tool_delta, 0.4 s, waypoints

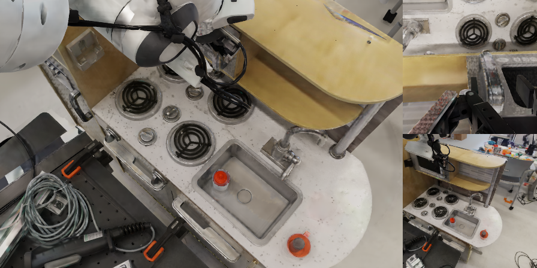R 26 698 496, 16 96 24, -76 -4 65, 51. Camera 1062, 0 91 40, 100 0 0

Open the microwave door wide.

R490499502499498499497
